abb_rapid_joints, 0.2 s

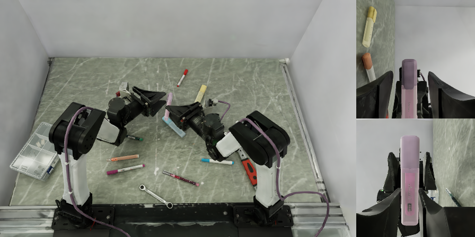R joints 35 114 36 76 -5 90, 362 12 128, 77 64 -2, -2 -1 -100, 23. L joints -20 117 43 72 25 -90, 415 47 130, 71 -70 -1, 2 0 100, 50. Camera -180 15 950, 52 -3 -85, -2 -100 3
T_ROB_R: MoveAbsJ [35.4,113.9,36.3,75.9,-4.9,90.4], vmax, fine, tool0;
T_ROB_R: g_MoveTo 23.4;
T_ROB_L: MoveAbsJ [-20.0,117.4,43.0,72.4,24.7,-89.8], vmax, fine, tool0;
T_ROB_L: g_MoveTo 49.6;

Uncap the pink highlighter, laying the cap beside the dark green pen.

T_ROB_R: g_MoveTo 0.0;
T_ROB_L: MoveAbsJ [-21.6,117.7,43.5,71.8,22.7,-89.4], vmax, fine, tool0;
T_ROB_L: g_MoveTo 49.0;
